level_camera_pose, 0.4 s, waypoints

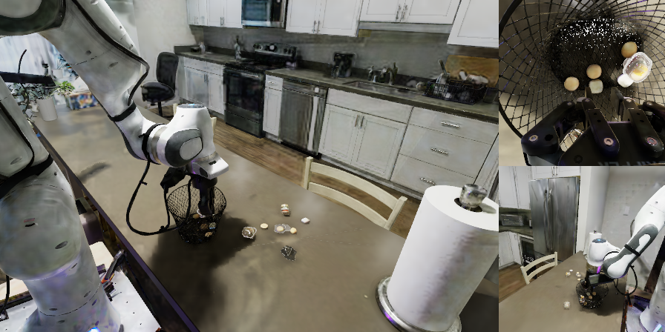R -102 538 681, 10 99 0, 2 0 100, 31. Camera 590, 2 47 88, 100 -4 0
R475635420510599500502500600031

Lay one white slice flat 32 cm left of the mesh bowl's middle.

R476643420514599502494499600032
